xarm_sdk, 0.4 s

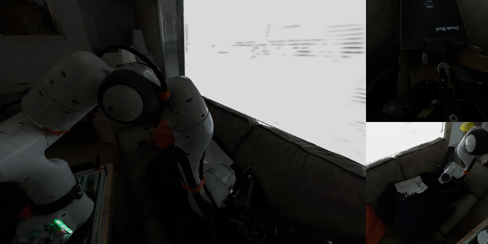R 644 -255 334, 50 -62 -60, -77 -64 2, 9. Camera 282 -447 969, 29 84 -46, 94 -34 -2
arm.set_servo_cartesian([643.6, -255.2, 334.3, 178.1, -53.0, -49.1])
arm.set_gripper_position(84)

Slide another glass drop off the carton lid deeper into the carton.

arm.set_servo_cartesian([650.8, -268.6, 334.4, 177.3, -54.7, -48.9])
arm.set_gripper_position(83)
